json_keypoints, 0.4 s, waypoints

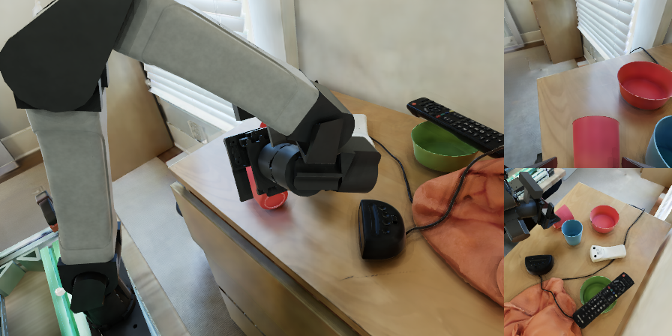R 300 35 73, 14 89 -43, 98 -19 -6, 74. Camera 97 -365 460, 33 71 -63, 84 -53 -16
{"arm": {"points": [283.2, -72.3, 124.2, 254.4, 43.7, 76.0, 346.5, 26.0, 69.9]}}

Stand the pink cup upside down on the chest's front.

{"arm": {"points": [286.8, -65.2, 79.7, 265.2, 52.1, 30.9, 356.8, 31.4, 31.1]}}
